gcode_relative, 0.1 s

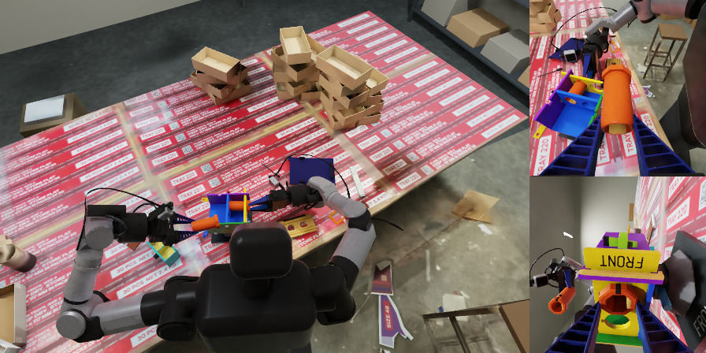R 381 10 130, -13 99 6, 4 7 -100, 44. L 231 187 299, 19 -86 -48, -97 -23 3, 38. Camera -200 -37 1220, 55 -1 -83, -6 -100 -3

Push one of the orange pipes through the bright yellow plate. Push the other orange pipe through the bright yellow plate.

T1 G91 G1 X0.0 Y0.0 Z0.0 A-0.1 B-0.2 C0.0 S0.0
T2 G91 G1 X0.0 Y0.0 Z0.0 A0.0 B0.0 C0.0 S0.0
